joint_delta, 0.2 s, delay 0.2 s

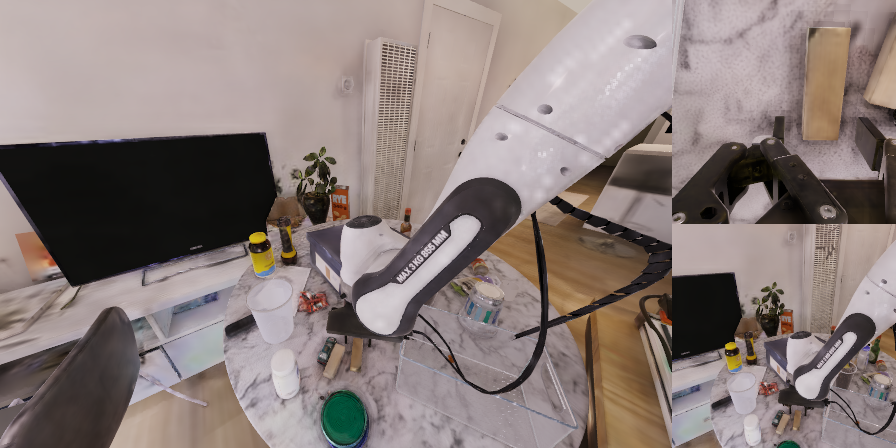R joints 39 45 -14 -109 21 153 64, 556 254 14, 1 0 -100, 80 59 1, 56. Camera 331 530 527, 65 -61 -44, -69 -72 -3

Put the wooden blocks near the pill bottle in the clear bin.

R501495499495500500501501
